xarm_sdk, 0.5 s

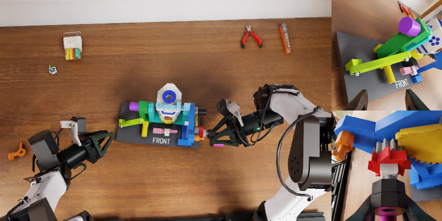R 251 -122 115, -19 89 -42, 84 -8 -54, 27. L 274 194 101, 58 -74 -33, -40 -61 68, 38. Camera 33 35 906, 36 -2 -93, -4 -100 1
right.set_servo_cartesian([251.0, -122.1, 114.5, -128.4, -46.9, 42.1])
right.set_gripper_position(239)
left.set_servo_cartesian([274.2, 193.6, 101.3, 115.6, -40.8, 20.8])
left.set_gripper_position(343)

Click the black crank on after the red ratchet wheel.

right.set_servo_cartesian([252.1, -118.8, 113.9, -128.7, -46.9, 42.4])
right.set_gripper_position(116)
left.set_servo_cartesian([274.2, 193.7, 101.4, 115.6, -40.8, 20.8])
left.set_gripper_position(346)
